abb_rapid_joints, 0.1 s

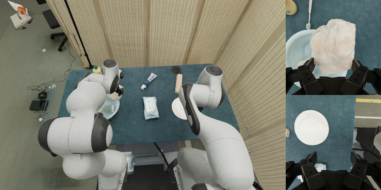R joints -13 -43 11 -154 8 111 32, 324 -252 305, 0 0 -100, -100 -9 0, 70. L joints -5 -9 4 -143 9 136 -36, 466 260 204, 5 10 -99, -27 -96 -11, 73. Camera -106 40 1141, 51 1 -86, 2 -100 0
T_ROB_R: MoveAbsJ [-13.4,-42.9,11.2,-153.8,8.0,111.1,32.3], vmax, fine, tool0;
T_ROB_R: g_MoveTo 69.8;
T_ROB_L: MoveAbsJ [-5.0,-8.9,4.2,-142.7,9.2,136.2,-36.3], vmax, fine, tool0;
T_ROB_L: g_MoveTo 72.8;

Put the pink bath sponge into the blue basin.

T_ROB_L: MoveAbsJ [-3.2,-13.1,7.8,-147.1,5.7,135.5,-30.9], vmax, fine, tool0;
T_ROB_L: g_MoveTo 33.0;
